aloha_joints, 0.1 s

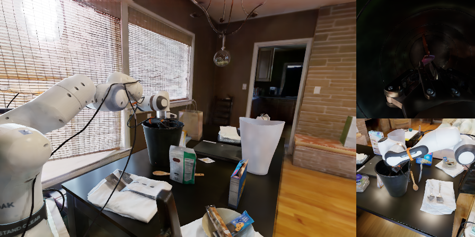R joints 21 56 -2 -54 -5 104 18, 721 225 133, -7 -15 -99, -6 99 -15, 22. Camera 6 -610 534, 69 69 -20, 71 -70 3
[0.359, 0.985, -0.037, -0.943, -0.091, 1.815, 0.317, 0.25]

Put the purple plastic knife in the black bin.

[0.349, 0.983, -0.020, -0.945, -0.070, 1.825, 0.293, 0.42]
